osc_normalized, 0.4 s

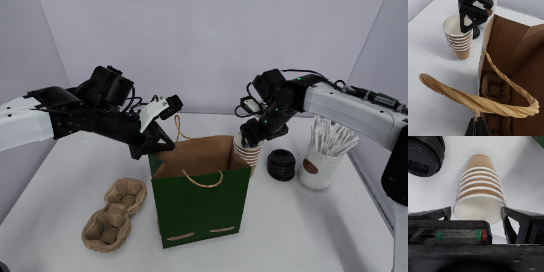R 420 -143 173, 37 19 -91, -50 87 -2, 75. L 287 90 264, 27 -73 -63, -92 -38 4, 2. Camera -149 14 676, 75 -1 -66, 2 -100 3

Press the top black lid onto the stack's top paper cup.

[0.006, 0.001, -0.002, -0.005, 0.000, 0.000, -0.59, 0.000, 0.000, 0.000, 0.000, 0.000, 0.000, 0.98]
